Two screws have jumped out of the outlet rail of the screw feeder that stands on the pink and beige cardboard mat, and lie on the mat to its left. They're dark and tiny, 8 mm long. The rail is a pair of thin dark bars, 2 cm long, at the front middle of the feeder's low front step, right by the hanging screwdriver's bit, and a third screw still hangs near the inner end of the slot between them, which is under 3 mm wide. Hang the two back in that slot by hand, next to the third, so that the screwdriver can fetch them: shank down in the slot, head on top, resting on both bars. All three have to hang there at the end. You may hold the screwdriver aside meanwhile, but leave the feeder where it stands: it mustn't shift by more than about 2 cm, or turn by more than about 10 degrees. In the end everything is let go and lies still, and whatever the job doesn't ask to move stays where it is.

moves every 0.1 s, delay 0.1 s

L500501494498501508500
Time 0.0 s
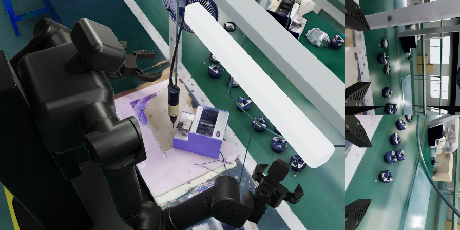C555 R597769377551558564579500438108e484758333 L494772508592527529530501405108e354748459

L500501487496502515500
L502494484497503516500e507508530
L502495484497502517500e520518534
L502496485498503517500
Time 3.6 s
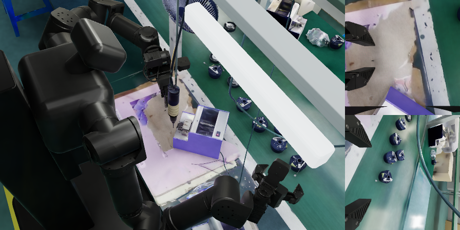C555 R597769377551558564579500438108e484758333 L497796475505600501528499404044e427727531

L502511495500497501479
L502510497500497501490e508491502
L501507497e509486504
L501505501501498500500
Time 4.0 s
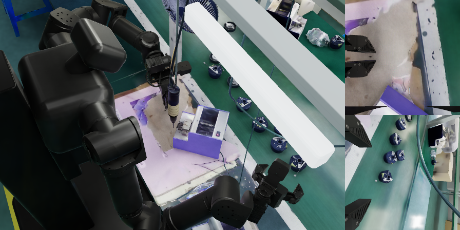C555 R597769377551558564579500438108e484758333 L497800473504600500533499405017e429727530

L500506500
L500508499500498501500
L500508499500498501500e506491502
L500505499e505490503
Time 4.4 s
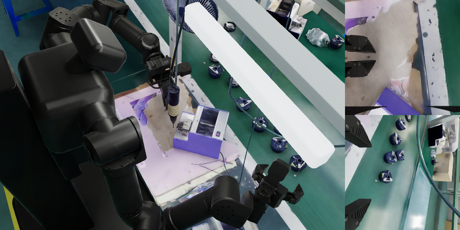C555 R597769377551558564579500438108e484758333 L498802473504600501535500406017e430726530

hold
hold
hold
hold
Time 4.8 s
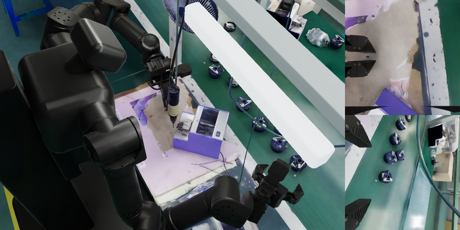C555 R597769377551558564579500438108e484758333 L498803473503600502536500407017e431723531

L501502500
L503504502
L502506502
L500506501e503493502
L498506499e504491502
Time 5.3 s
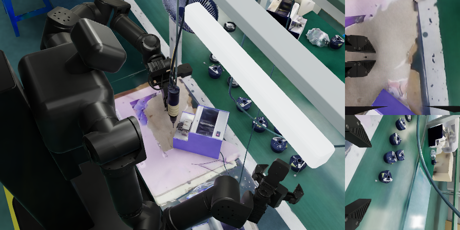C555 R597769377551558564579500438108e484758333 L498804473503600501536500407017e432723531

L498504500
L498503499
L499502499
hold
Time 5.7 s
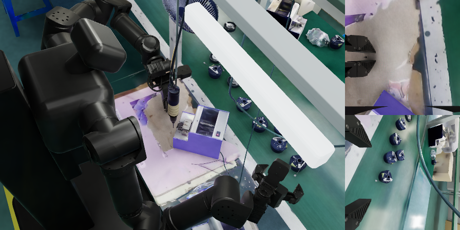C555 R597769377551558564579500438108e484758333 L498806473503600501536500407017e433721531

L499502499e504492502
L499503499e504490502
L499503500
L500500500
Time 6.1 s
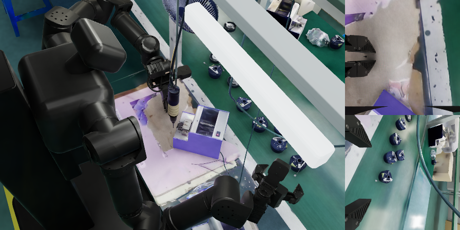C555 R597769377551558564579500438108e484758333 L498806473504600501536500407017e434719532

hold
hold
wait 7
L501500501500500500492
L501500502500500500492
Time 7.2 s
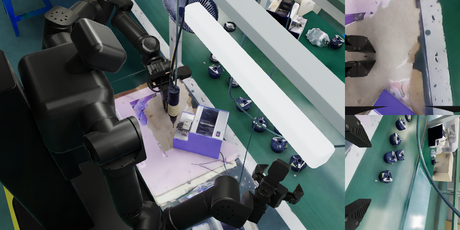C555 R597769377551558564579500438108e484758333 L498806473503600501536500407017e434719532

L501500501500500500485
L500500500500500500489
L500500500500500500494
hold
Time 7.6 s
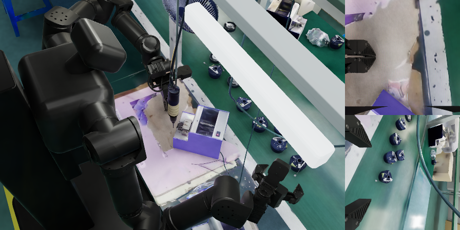C555 R597769377551558564579500438108e484758333 L498806473503600501536500407003e434719532

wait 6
L500494500499503495497
L500487499498507490497
L499483497497510486497
L501482495497511484497
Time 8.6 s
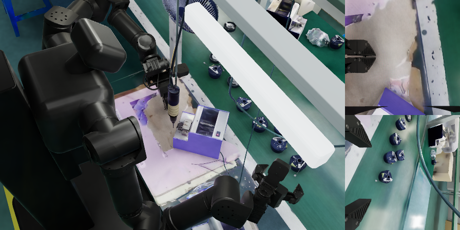C555 R597769377551558564579500438108e484758333 L498803473513599499530496405003e429717534

L499483494497511484497
L498484493496511484497
L497485493496511484497
L497485493497510484497
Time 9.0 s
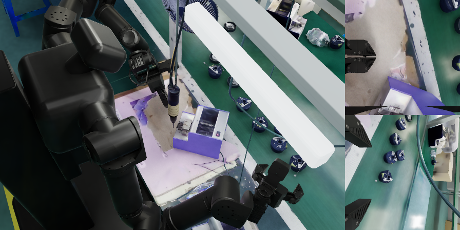C555 R597769377551558564579500438108e484758333 L499798472533594493515487402003e418715537

L497485492497510485497
L496486491496511485497
L497488491496511485497
L496489490497510485497
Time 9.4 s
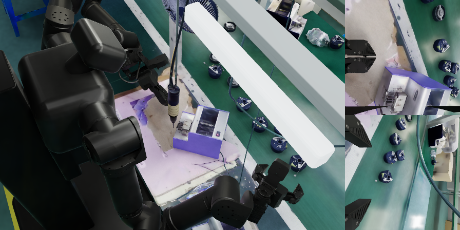C555 R597769377551558564579500438108e484758333 L500790469554582481493482402003e403712538

L496489489497510485497
L495491488496511486497
L496492488496511485497
L497493489496510485497
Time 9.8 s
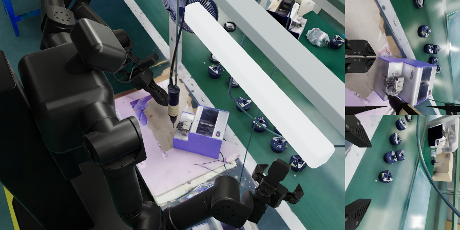C555 R597769377551558564579500438108e484758333 L499785464568566468473482406003e394711538

L496496489496510486497
L497496489497510485497
L497498489497510485497
L497499488497510486497
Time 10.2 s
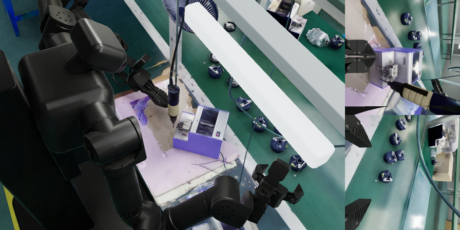C555 R597769377551558564579500438108e484758333 L499782459575547454455487412003e390712536

L498501494498505492497
L499501494498505493497
L500498491498507490497
L499501492498507491497
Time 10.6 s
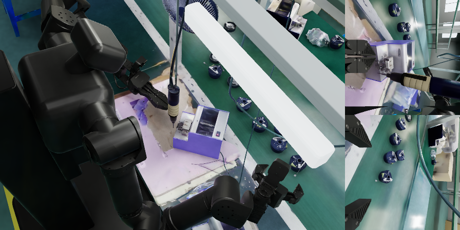C555 R597769377551558564579500438108e484758333 L499780456576534445444492417003e392716536

L498502493498506491497
L499501493498506491497e506516495
L499502492498507491497e507518494
L501500496499504493497
